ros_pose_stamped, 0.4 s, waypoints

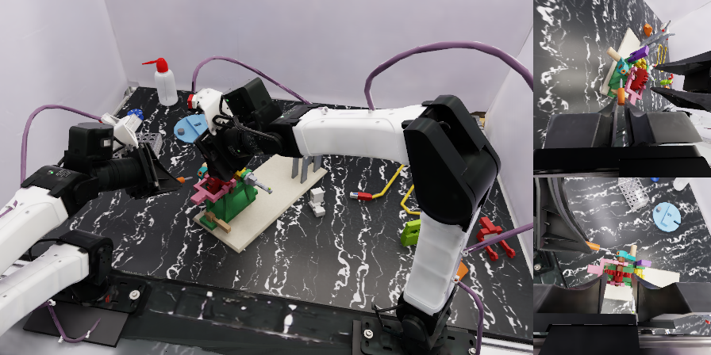R 240 110 172, 36 74 -57, 93 -35 13, 49. L 199 200 135, 77 -45 -46, -7 -77 63, 12. Camera -351 -97 716, 71 13 -69, 18 -98 0
right_pose: {position: {x: 0.2401, y: 0.1102, z: 0.1716}, orientation: {x: -0.712, y: -0.528, z: -0.412, w: 0.212}}
right_gripper: {position: 0.0486}
left_pose: {position: {x: 0.1992, y: 0.1997, z: 0.1351}, orientation: {x: 0.846, y: 0.112, z: 0.410, w: 0.320}}
left_gripper: {position: 0.0125}

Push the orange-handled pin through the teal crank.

right_pose: {position: {x: 0.2400, y: 0.1101, z: 0.1715}, orientation: {x: -0.712, y: -0.528, z: -0.411, w: 0.212}}
right_gripper: {position: 0.0490}
left_pose: {position: {x: 0.2055, y: 0.1985, z: 0.1390}, orientation: {x: 0.833, y: 0.107, z: 0.433, w: 0.329}}
left_gripper: {position: 0.0000}
